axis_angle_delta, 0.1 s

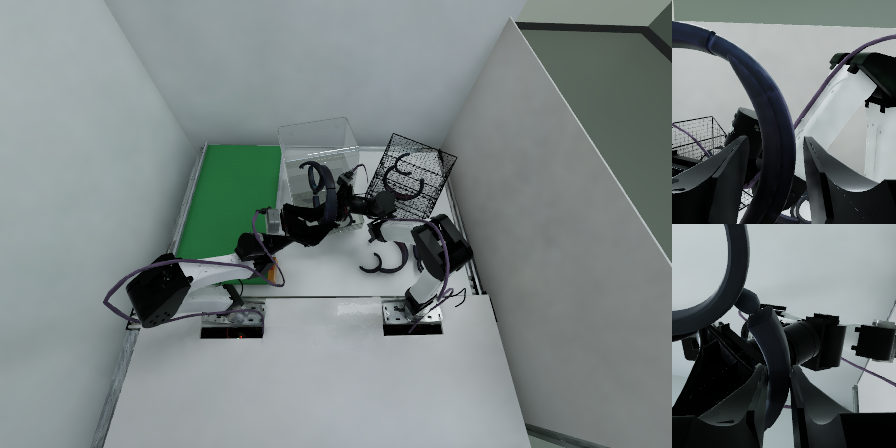R 239 16 298, 4 98 21, 2 21 -98, 14. L 166 -8 376, 22 -78 59, -97 -22 7, 37. Camera -164 1 964, 47 -4 -88, -2 -100 4

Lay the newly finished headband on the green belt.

right position: 0.0 0.0 0.0; gripper: 0.0
left position: 0.0 0.0 0.0; rotation: -0.52 -0.81 0.26 0.2; gripper: 3.6
